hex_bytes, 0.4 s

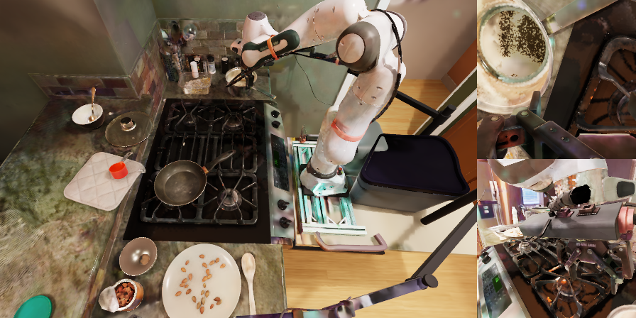R 33 731 990, -10 98 16, 25 18 -95, 88. Camera 878, 0 82 57, 100 0 0

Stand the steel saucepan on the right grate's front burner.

8AA7878488308307BF003
